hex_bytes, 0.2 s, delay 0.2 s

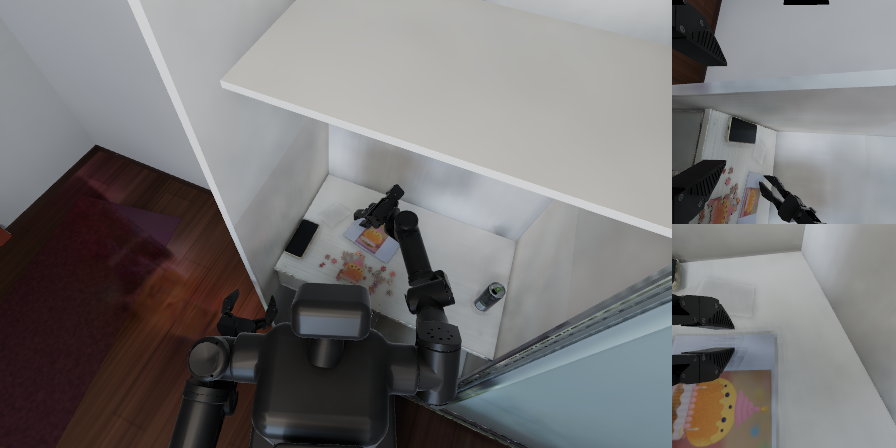R 125 1262 792, -30 86 40, 70 49 -52, 24. L -227 1134 440, 18 24 95, 98 -1 -19, 108. Camera 1302, 2 85 52, 100 -2 0

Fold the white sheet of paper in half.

7F57F881A800800800C8D800800800800800800000
